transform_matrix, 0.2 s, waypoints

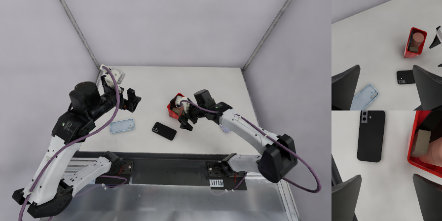R 236 -70 135, 20 68 -70, 95 -32 -5, 89. L 241 174 364, 83 -49 -28, -50 -86 1, 90. Camera -114 16 848, 49 2 -87, 2 -100 -1
right matrix: 0.259 0.946 0.197 0.236 0.655 -0.322 0.684 -0.070 0.710 -0.048 -0.702 0.135; gripper: 0.089
left matrix: 0.249 -0.504 0.827 0.241 -0.133 -0.864 -0.486 0.174 0.959 0.011 -0.282 0.364; gripper: 0.090

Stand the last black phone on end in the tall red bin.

right matrix: 0.403 0.899 0.171 0.215 0.820 -0.438 0.368 -0.017 0.405 -0.008 -0.914 0.110; gripper: 0.090
left matrix: 0.250 -0.715 0.653 0.206 -0.266 -0.699 -0.664 0.197 0.931 -0.008 -0.365 0.386
